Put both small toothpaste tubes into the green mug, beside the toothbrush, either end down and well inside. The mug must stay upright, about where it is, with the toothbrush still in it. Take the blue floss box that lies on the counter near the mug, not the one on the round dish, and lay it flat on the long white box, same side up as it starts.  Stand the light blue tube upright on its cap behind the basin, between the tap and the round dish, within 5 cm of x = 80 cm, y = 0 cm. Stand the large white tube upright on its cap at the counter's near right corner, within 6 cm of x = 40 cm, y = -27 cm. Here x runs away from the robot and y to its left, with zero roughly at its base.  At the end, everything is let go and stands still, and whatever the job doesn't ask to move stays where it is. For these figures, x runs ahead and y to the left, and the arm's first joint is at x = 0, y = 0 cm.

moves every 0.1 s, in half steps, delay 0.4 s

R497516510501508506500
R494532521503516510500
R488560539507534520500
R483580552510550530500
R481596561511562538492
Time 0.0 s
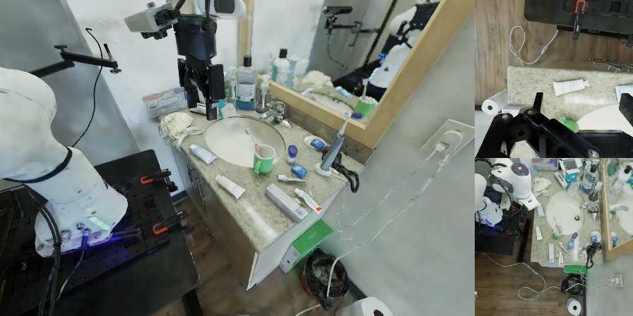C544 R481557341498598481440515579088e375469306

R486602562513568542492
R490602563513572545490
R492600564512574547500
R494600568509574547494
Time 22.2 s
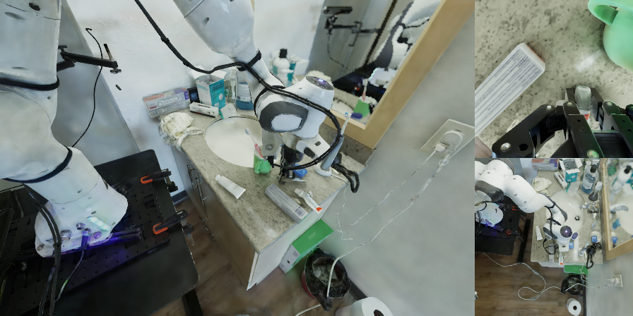C544 R543629356494600500509500600023e456489342

hold
R498486499
R498474499
R498450499
R498430499
R496420499
R494418495
R490440493
R488460489
R487478488495500504490
R486488485493498502490
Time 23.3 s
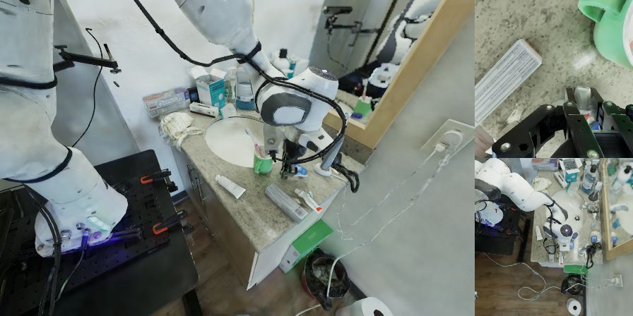C544 R544623357495600502509498600023e454487341

R488490486493498502490
R488488486493498502490
R491488488
R493488492
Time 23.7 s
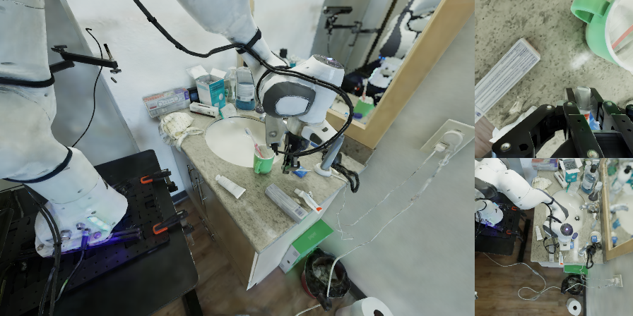C544 R544618358495600503509497600023e451485340

R495492496
R497496498
hold
hold
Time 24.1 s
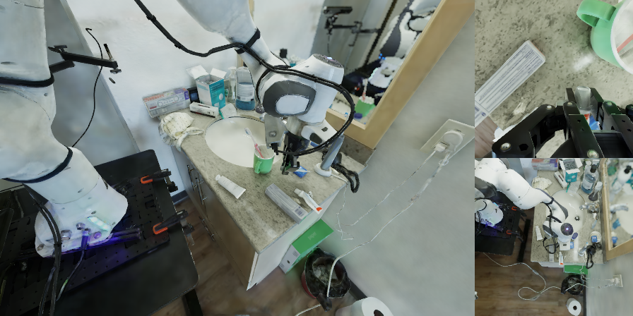C544 R543618357494600501508499600023e451484340

hold
hold
hold
hold
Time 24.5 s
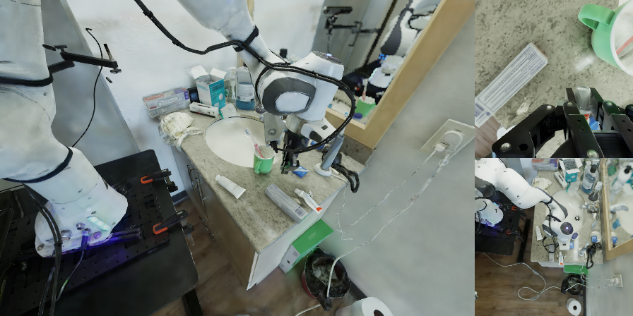C544 R543617356494600500508500600023e450483340

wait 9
R503482502509510504490
R502464504517518508490
R501444508535536517490
R500428513550550520490
R501420516560558523490
R501422518565560524490
R500426523567560524490
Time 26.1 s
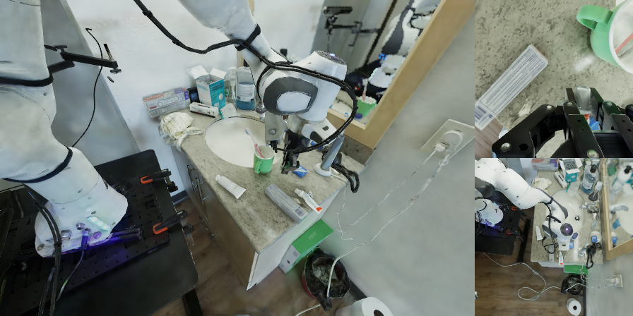C544 R542615356492600503514498599023e450483338

R501430528569558522490
R501432528569558522490
R501432528567560521490
R497432528567562521490
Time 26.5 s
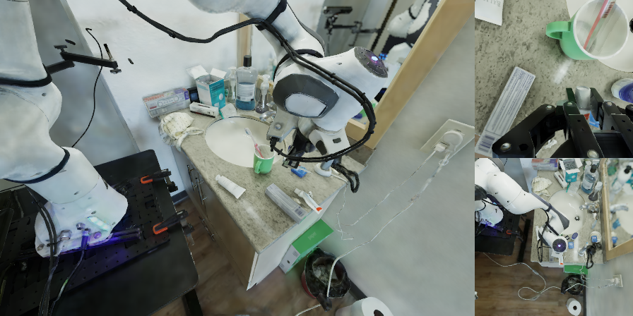C544 R542606356486593533545477586023e449481331

R493430525567562521490
R489426527566564522490
R486424525566564522490
R482424527566566525490
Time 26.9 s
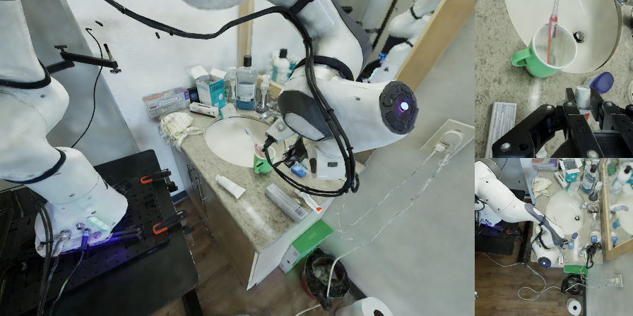C544 R543597359490576565572460557023e449480324

R478424526566566525490
R472432524567564528490
R467440523567564528490
R463456519567562531490
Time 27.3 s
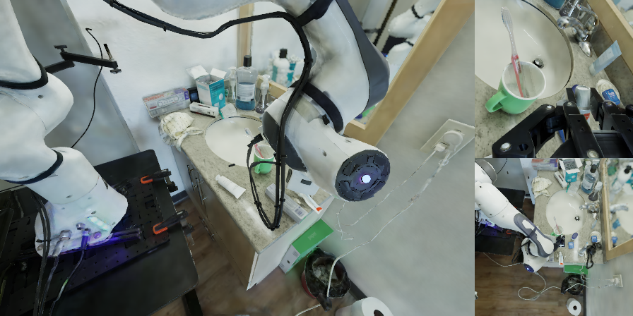C544 R542588362507550586589457518023e447478320

R462468517567562531490
R464484511564562531490
R468496503561562532490
R475504496551552526490
